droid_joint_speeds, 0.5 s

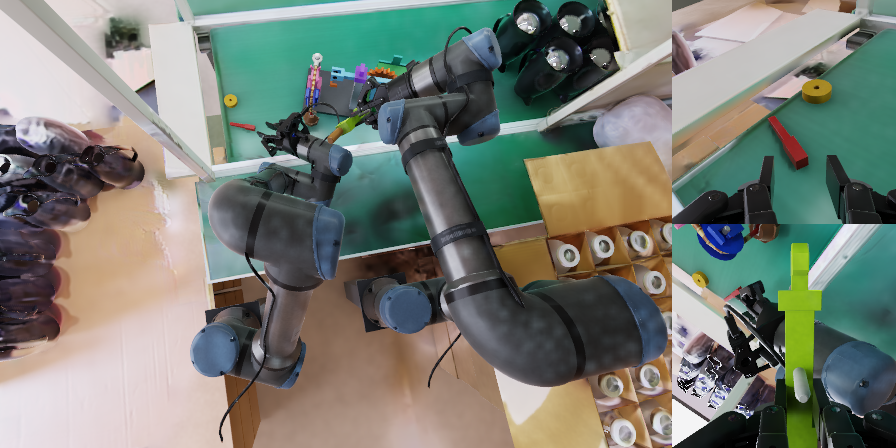R joints -90 -90 -107 -69 131 54, 487 -193 283, 5 66 -75, -79 -43 -43, 18. L joints -116 -132 -111 4 148 -50, 599 48 57, 61 65 -45, 69 -72 -9, 37. Camera 140 -14 994, 13 -11 -99, -18 -98 8

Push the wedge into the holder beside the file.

[0.00, 0.00, 0.00, 0.00, 0.00, 0.00, 1.00, 0.02, 0.00, 0.11, -0.38, -0.03, -0.43, 0.58]
